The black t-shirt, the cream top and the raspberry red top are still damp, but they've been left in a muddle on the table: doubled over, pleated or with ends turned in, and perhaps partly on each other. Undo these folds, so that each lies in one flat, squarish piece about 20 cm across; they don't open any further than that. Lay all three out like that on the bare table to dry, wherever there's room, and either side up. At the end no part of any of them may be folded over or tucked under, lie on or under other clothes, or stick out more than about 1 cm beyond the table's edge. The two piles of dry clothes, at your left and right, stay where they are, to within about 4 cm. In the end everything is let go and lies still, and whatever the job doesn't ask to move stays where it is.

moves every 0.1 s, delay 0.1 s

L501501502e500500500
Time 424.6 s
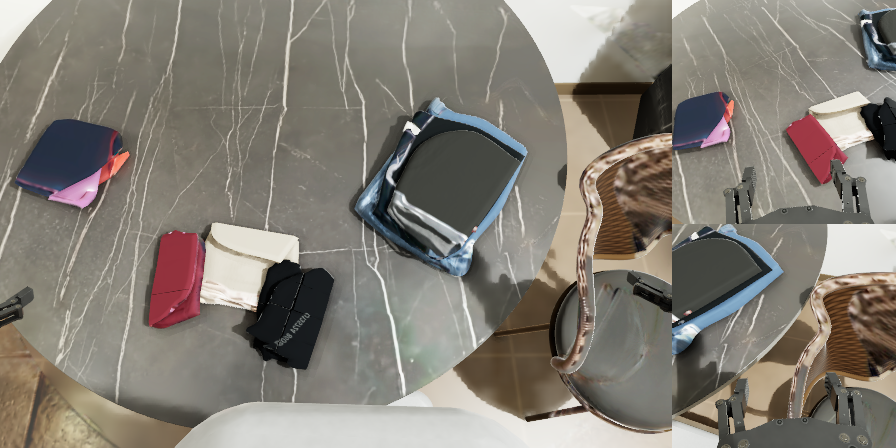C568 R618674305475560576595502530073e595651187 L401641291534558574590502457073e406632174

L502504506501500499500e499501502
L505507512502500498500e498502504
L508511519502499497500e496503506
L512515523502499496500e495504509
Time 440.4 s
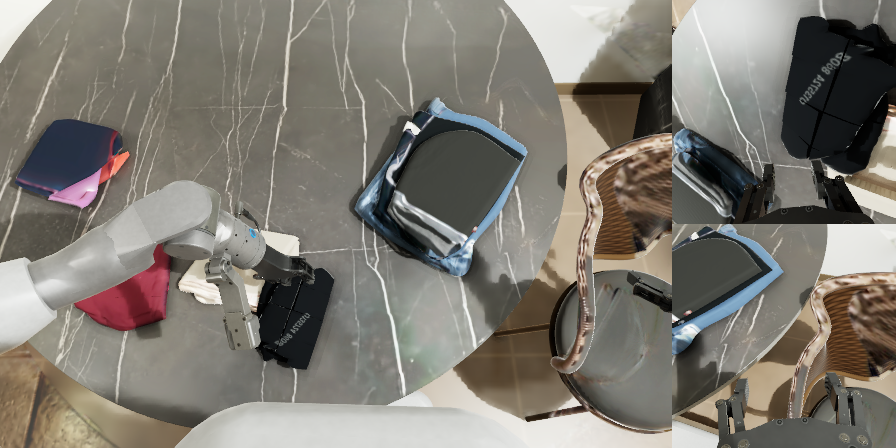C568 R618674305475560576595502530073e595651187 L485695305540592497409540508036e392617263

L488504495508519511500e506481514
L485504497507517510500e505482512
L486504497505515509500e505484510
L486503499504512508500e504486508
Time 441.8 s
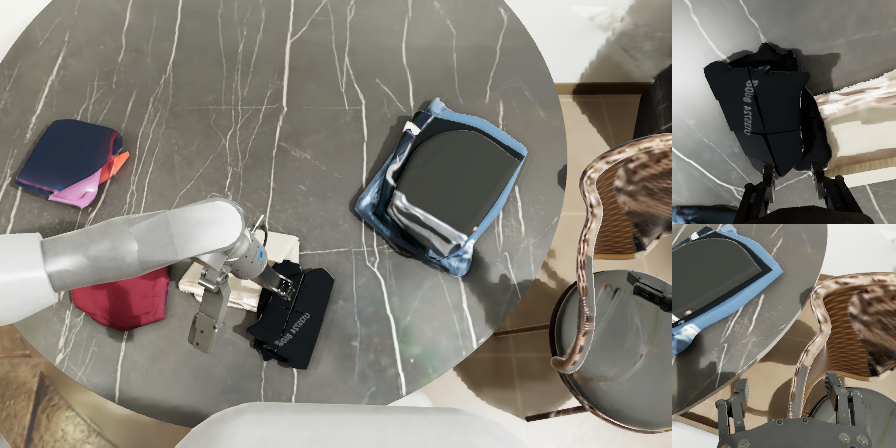C568 R618674305475560576595502530073e595651187 L475698303515599499413513548036e395606271

L500503499
L499504499
L499504499
L499503499
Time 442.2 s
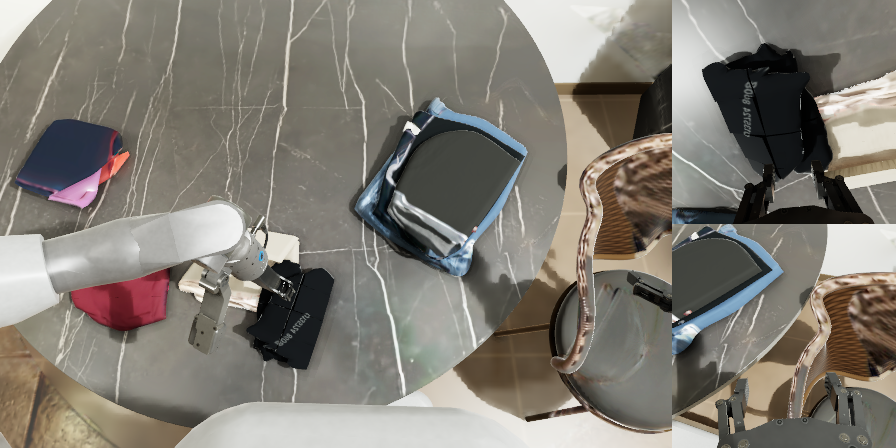C568 R618674305475560576595502530073e595651187 L475699303515599499413513548036e395606271

L499503500
L499503500
L499504500
L499504500
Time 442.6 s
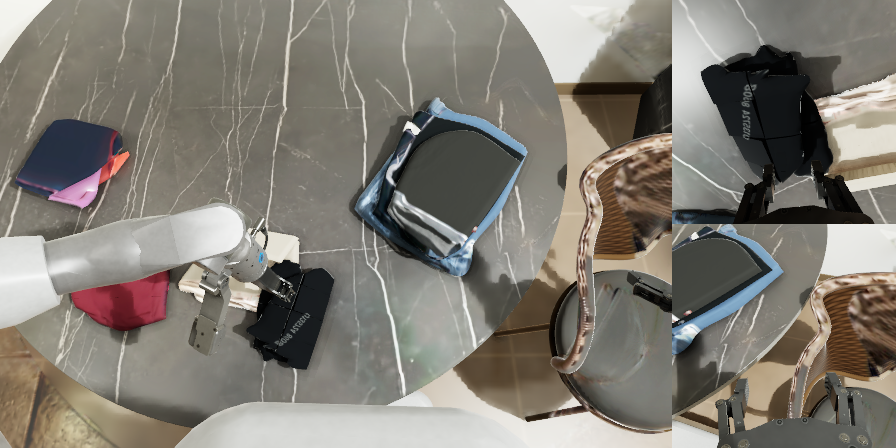C568 R618674305475560576595502530073e595651187 L475700303515599499413513548036e395607271

L499504499
L500503499
L500503499
L500503500
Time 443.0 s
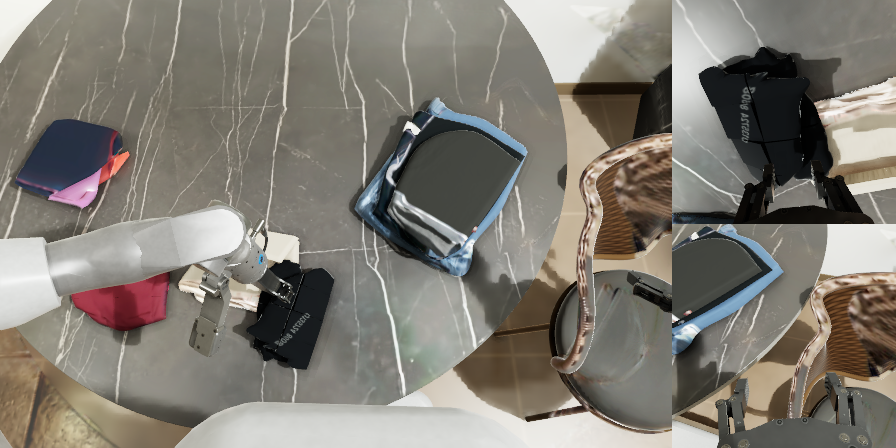C568 R618674305475560576595502530073e595651187 L475701302515599499413513548036e395607271

L499504500
L499504500
L499504499
L500503499
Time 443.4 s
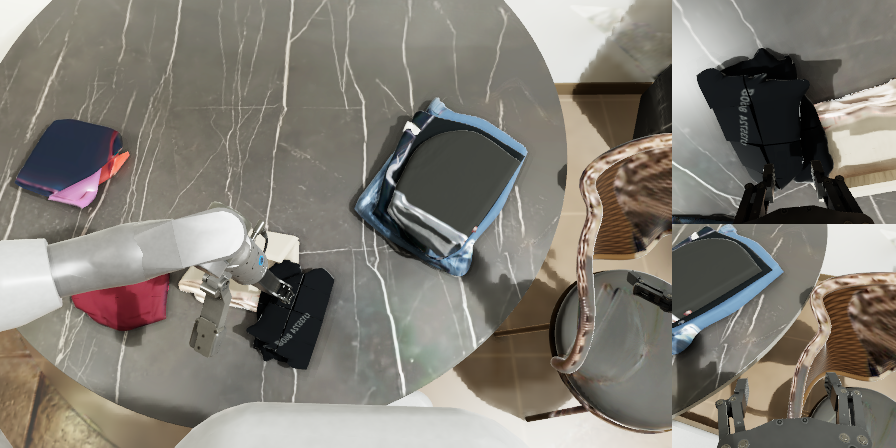C568 R618674305475560576595502530073e595651187 L474702302515599499413513548036e396608271

L500503499
L499503500
L499504500
L499504499
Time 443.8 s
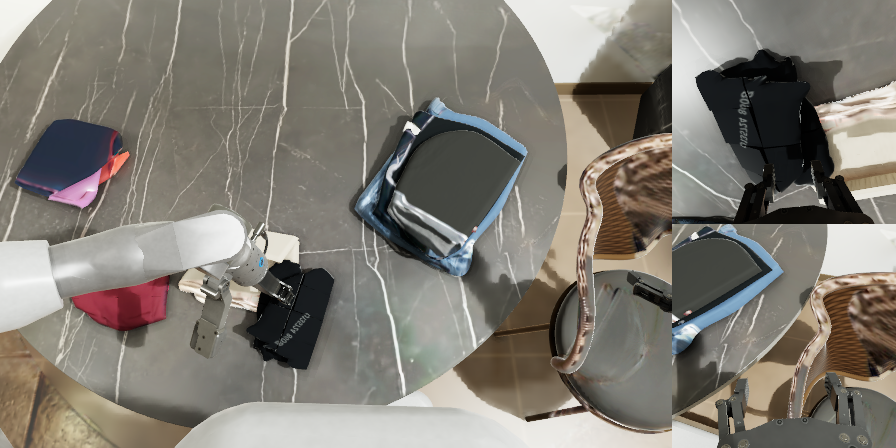C568 R618674305475560576595502530073e595651187 L474703302515599499413513548036e396608271

L499504499
L500503499
L500503500
L500503500
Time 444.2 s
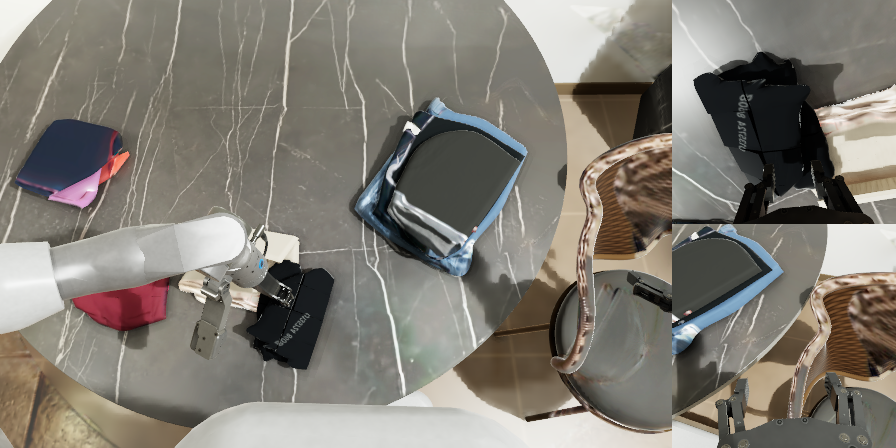C568 R618674305475560576595502530073e595651187 L474704302515599499413513548036e396609271

L499504500
L499504499
L499504499
L499503499
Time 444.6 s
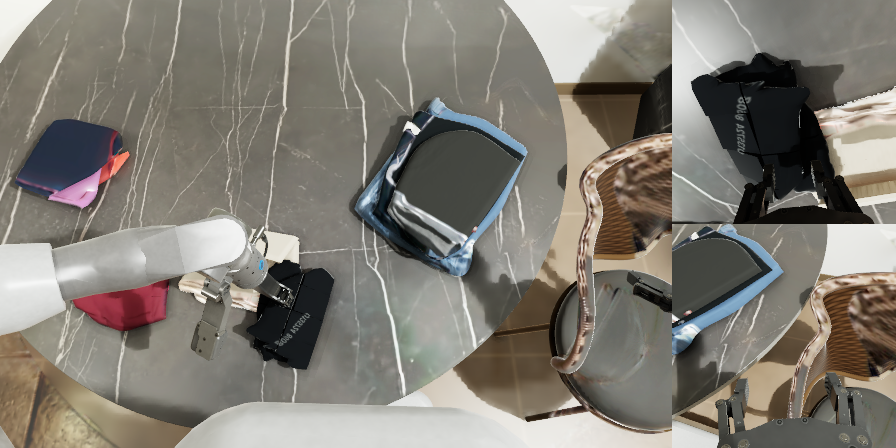C568 R618674305475560576595502530073e595651187 L474705302515599499413513548036e396609271

L500503500
L500503500
L500504500
L500504500
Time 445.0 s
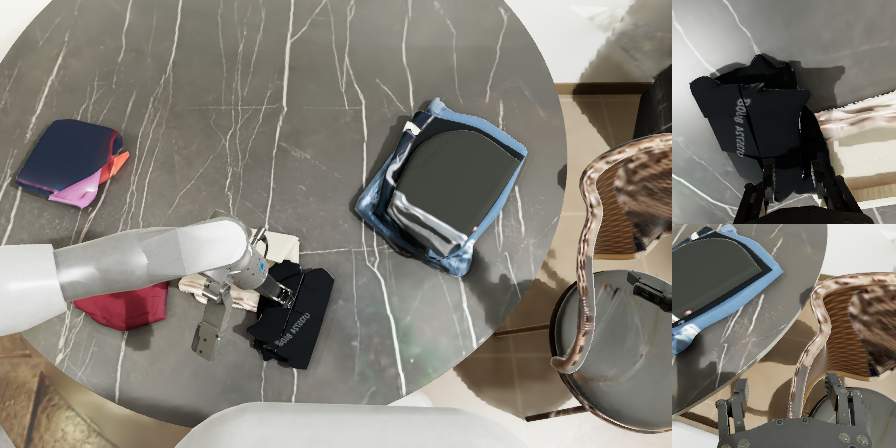C568 R618674305475560576595502530073e595651187 L474706301515599499413513548036e396610271

L500504500
L500504500
L500503499
L500503499
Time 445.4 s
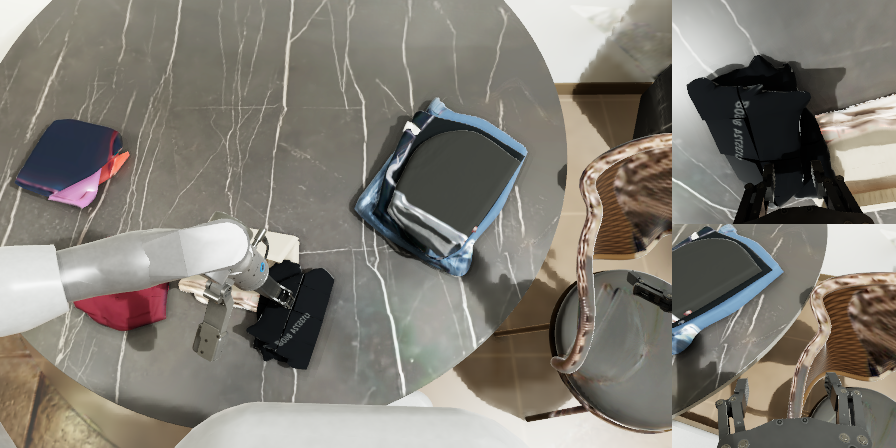C568 R618674305475560576595502530073e595651187 L474707301515599499413513548036e396610271

L500503500
L501504500
L501504500
L500504499
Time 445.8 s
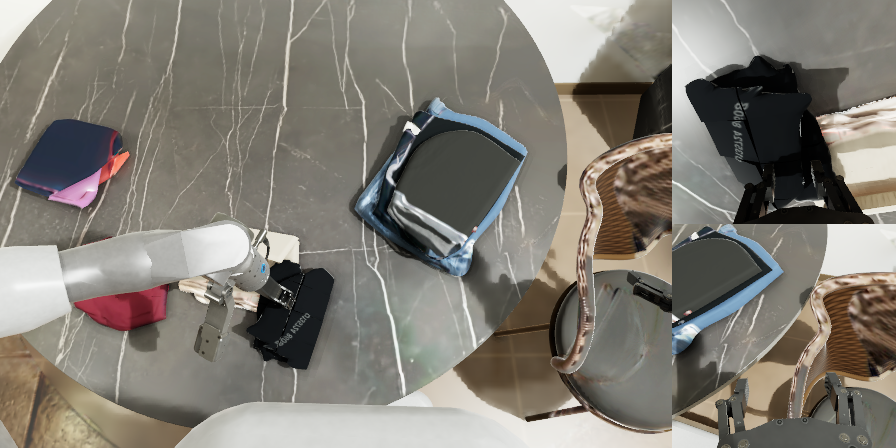C568 R618674305475560576595502530073e595651187 L474708301515599500413513548036e396611271

L500504499
L500504499
L500504499
L499504499
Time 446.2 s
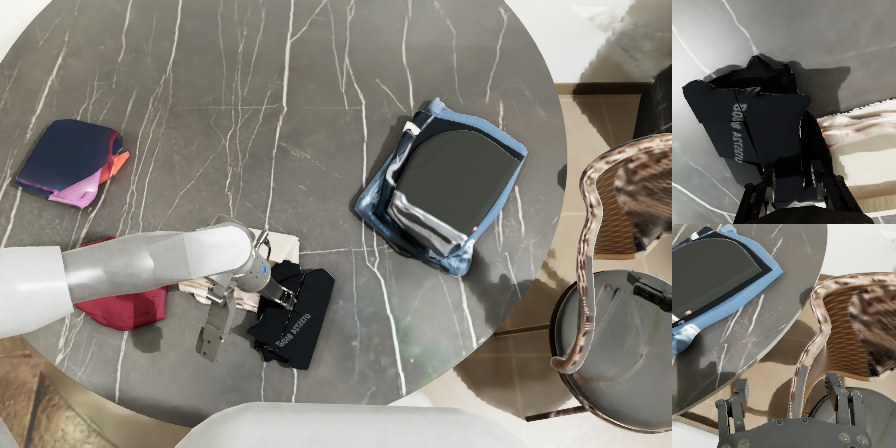C568 R618674305475560576595502530073e595651187 L475709301515599500413513548036e397611271

L500500500
L500500500
hold
hold
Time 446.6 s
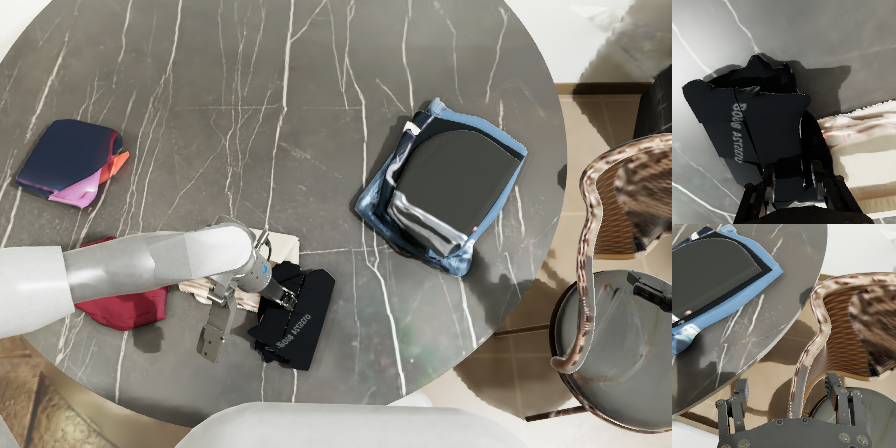C568 R618674305475560576595502530073e595651187 L475710301515599499413514548036e397611271

L499503500500500500487
L499505500500500500487
L499505500500500500468
L499503500500500500474
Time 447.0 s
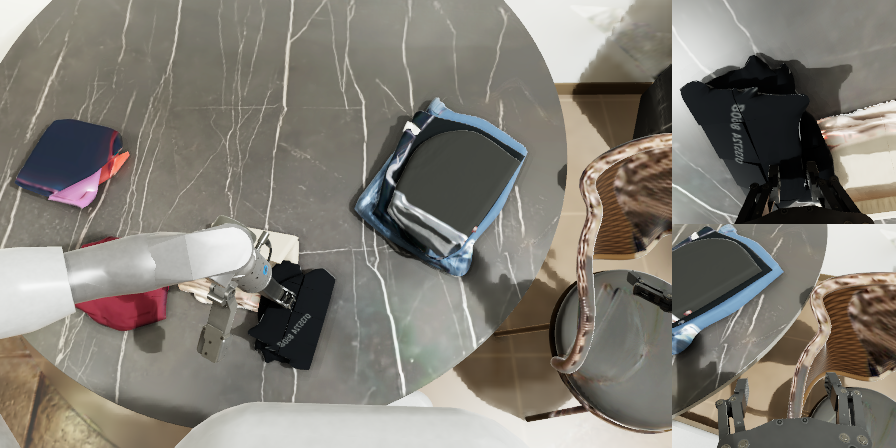C568 R618674305475560576595502530073e595651187 L475710301516599500414514548021e397612271

L499502499500500501485
L498502499500499501486
L499502499500499500486
L499502499500500500486
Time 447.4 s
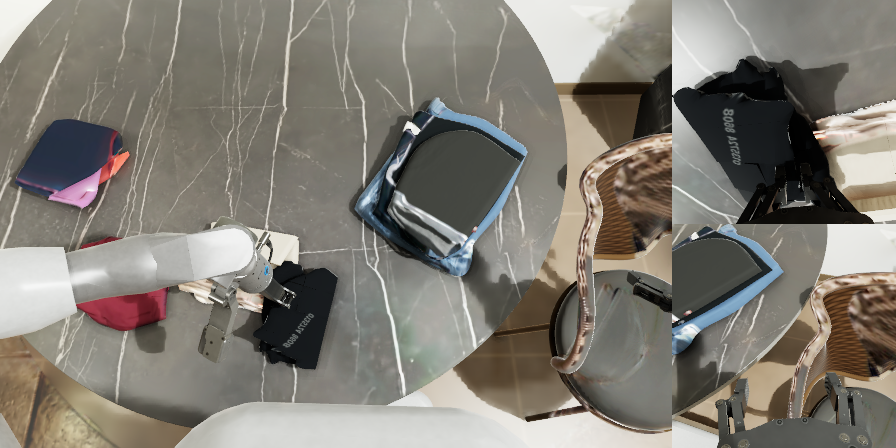C568 R618674305475560576595502530073e595651187 L475710301515599500413513548015e397612272

L502487498497495501490
L507472496495489502490
L514466499496486503490
L517468498496484503490
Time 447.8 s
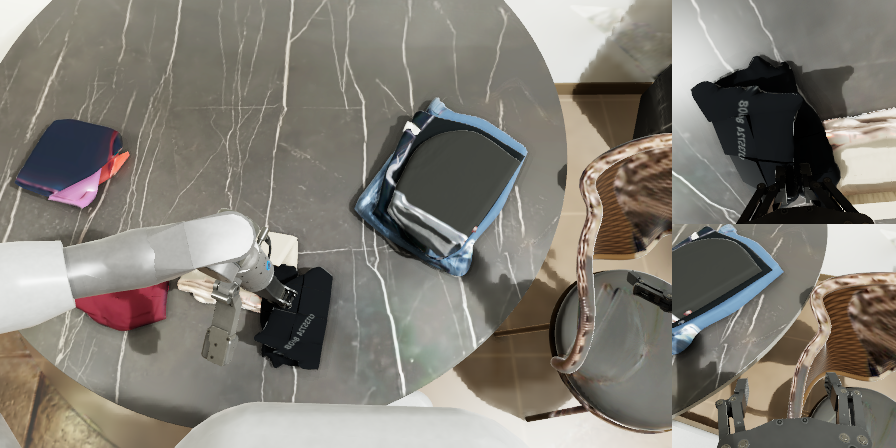C568 R618674305475560576595502530073e595651187 L476705299513599495408514537014e398610273

L519468494495484503490
L520466490495484503490
L521466488495484502490e515474515
L521466487495484502490e516469514
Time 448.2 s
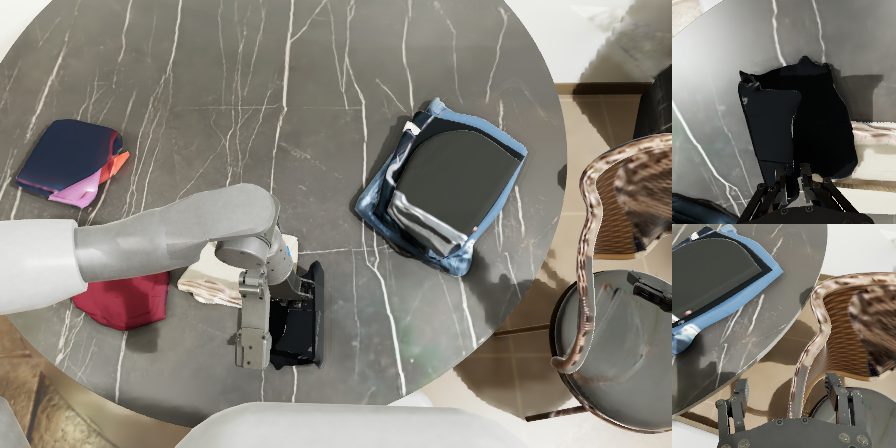C568 R618674305475560576595502530073e595651187 L483692295511599489401512511014e402605277

L511479495498492502490
L504492501
L500499501
hold
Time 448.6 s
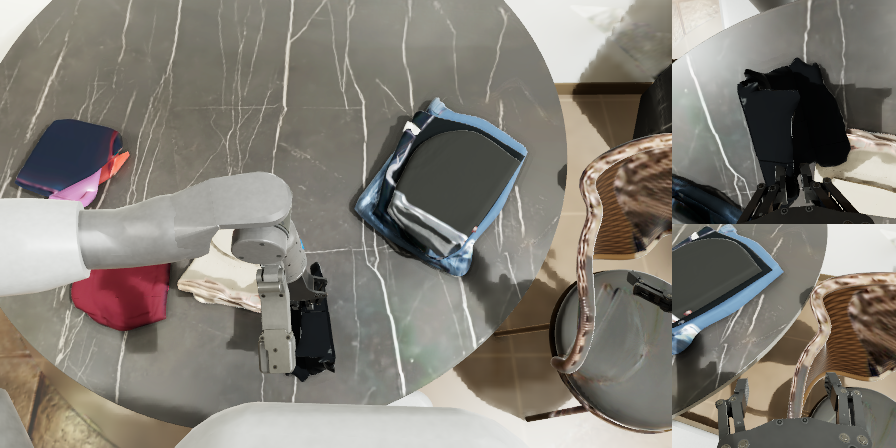C568 R618674305475560576595502530073e595651187 L487685293510599486401511501014e406598281

hold
hold
L504503501e505501503
L516512505e518507511
L532525509499499501490e535515519
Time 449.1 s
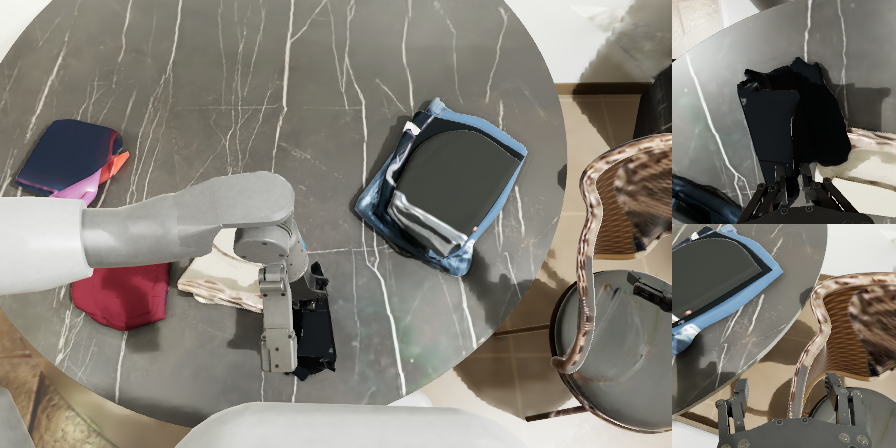C568 R618674305475560576595502530073e595651187 L489686294510599487401510501014e408599282

L546535508e550522523
L555540504e558526521
L560541499e561528515
L559536494e559527508
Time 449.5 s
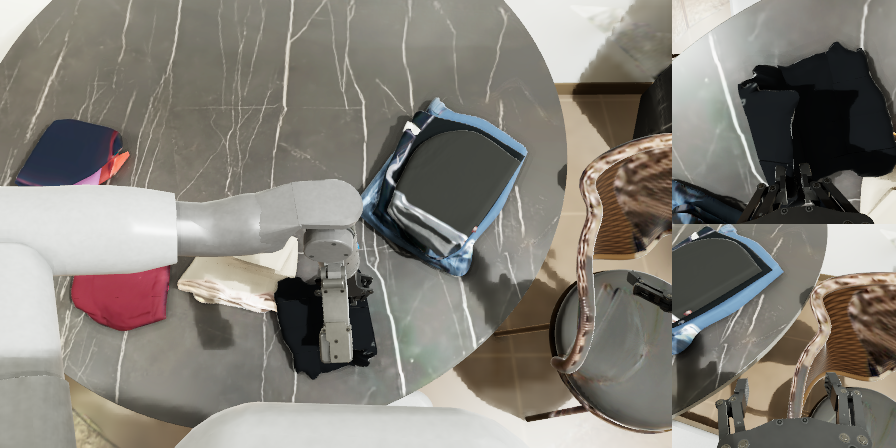C568 R618674305475560576595502530073e595651187 L508700297509599486400509500014e426607290

L549528491500501499490e548522502
L532518493e529514499
L513508496e512506499
L503502499
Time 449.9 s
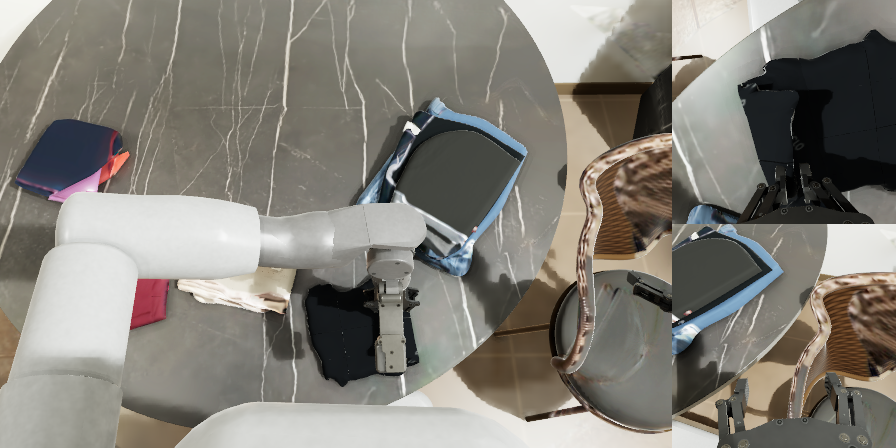C568 R618674305475560576595502530073e595651187 L524709295510599486401510501014e443614292

hold
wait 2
L500500500500499499514
L500499500500500500509
L498491500500500500519
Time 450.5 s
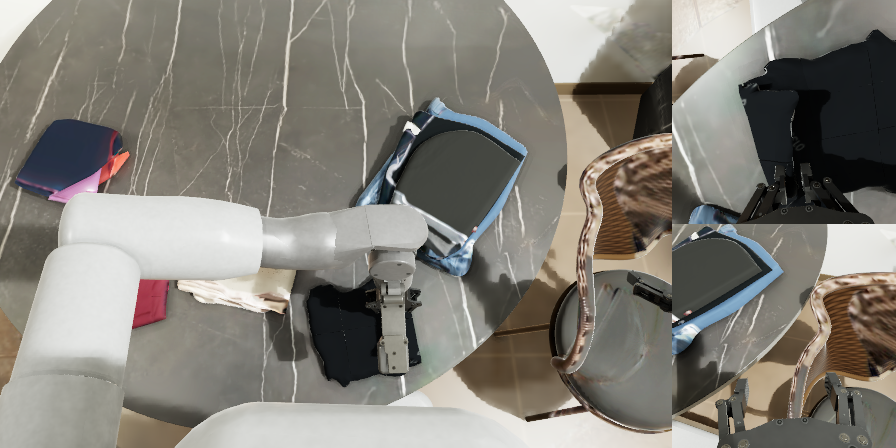C568 R618674305475560576595502530073e595651187 L525709295510598486401511501019e443614292

L498484501500500500512e498480504
L491477506502493501511e492473505
L483475513505487503505
L478475513505485503500
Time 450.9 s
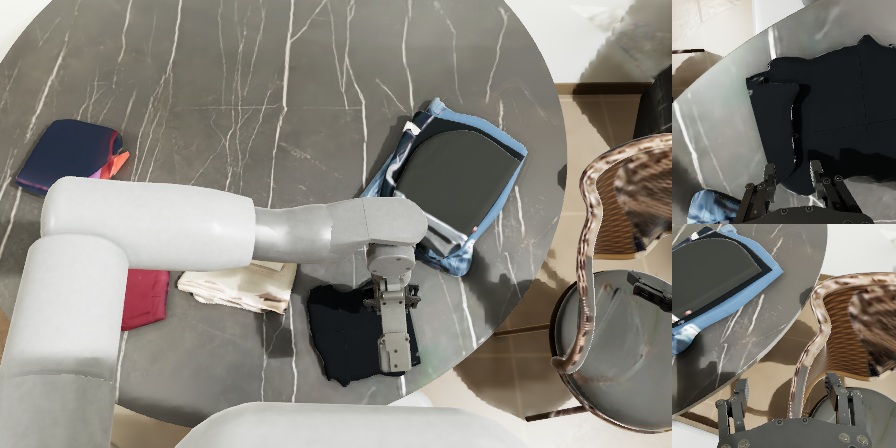C568 R618674305475560576595502530073e595651187 L522703296510599488401509494036e441608293

L479475513504484503500
L479475513504483503500e487469500
L479474513505483503500e489464499
L476474516506483504506
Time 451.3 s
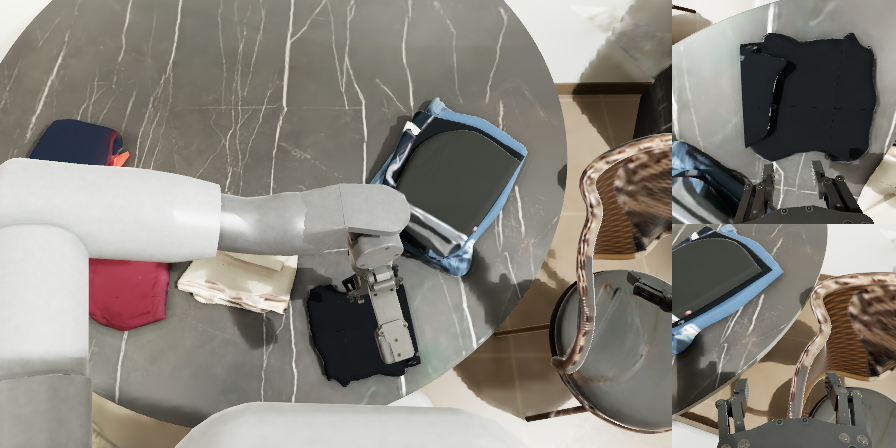C568 R618674305475560576595502530073e595651187 L514693300507600495405506470037e435599293

L477475514505483503506
L487485508503490502500
L497494503e500489499
Le502492500
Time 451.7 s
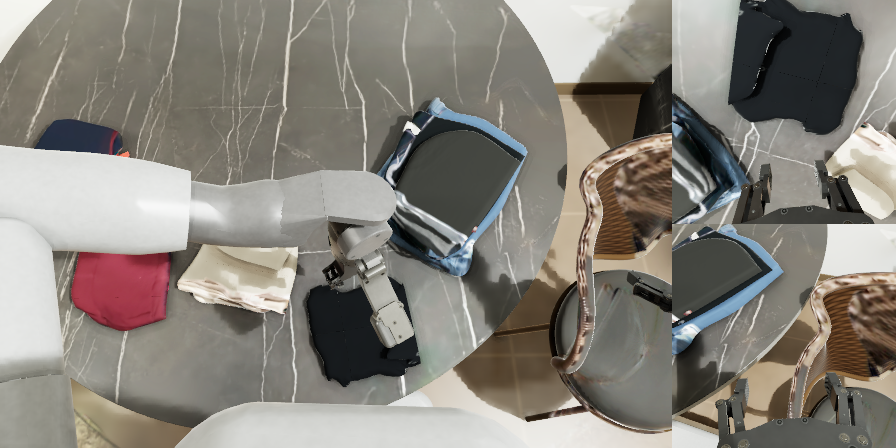C568 R618674305475560576595502530073e595651187 L507686304503600502412504453043e431592292

hold
hold
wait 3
L495503505497495498500e492505499
L479511518491482495500e473518494
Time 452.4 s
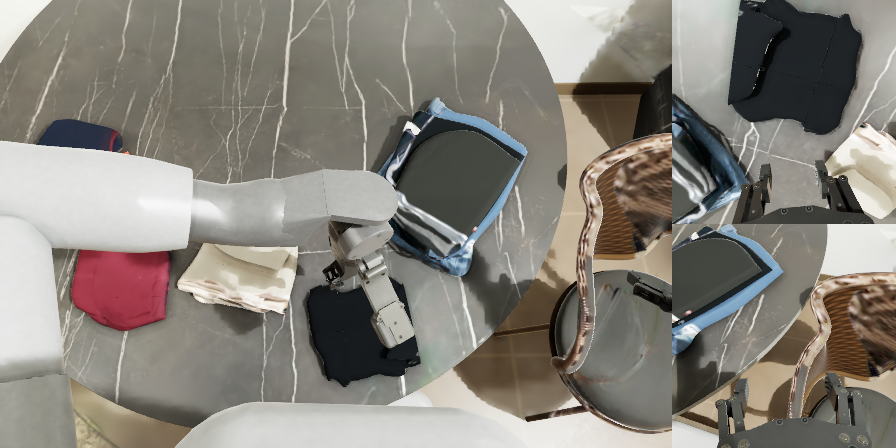C568 R618674305475560576595502530073e595651187 L506686304504600501412504453043e429592291

L453524534485466492500e451533485
L427536541481455491500e438541474
L408543535481452493500e438539465
L406542524484457496500e448530463
